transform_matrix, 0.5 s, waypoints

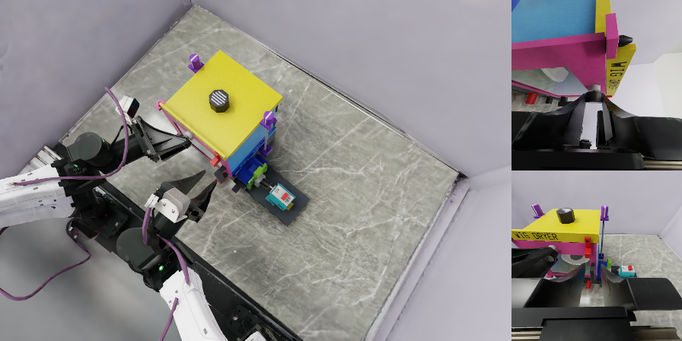R 246 23 263, 100 0 2, 0 -100 2, 33. L 291 133 251, 90 -43 -4, -2 -14 99, 34. Camera 201 -149 883, 20 15 -97, 58 -81 0
right matrix: -0.015 -0.002 1.000 0.246 0.015 -1.000 -0.001 0.023 1.000 0.015 0.015 0.263; gripper: 0.033
left matrix: 0.432 -0.021 0.901 0.291 0.892 -0.138 -0.431 0.133 0.133 0.990 -0.041 0.251; gripper: 0.034

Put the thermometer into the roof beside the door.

right matrix: -0.016 -0.002 1.000 0.246 0.011 -1.000 -0.001 0.023 1.000 0.011 0.016 0.263; gripper: 0.034
left matrix: 0.381 -0.042 0.924 0.300 0.916 -0.116 -0.383 0.140 0.123 0.992 -0.006 0.264; gripper: 0.020
